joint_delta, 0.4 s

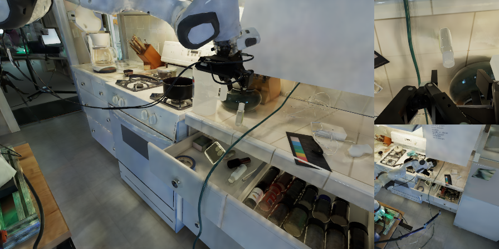R joints -47 42 19 -69 4 136 -33, 732 -436 358, 49 -3 -87, 7 100 1, 55. Camera 128 -758 565, 64 60 -48, 70 -72 2

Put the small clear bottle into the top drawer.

R557634470645484503515499
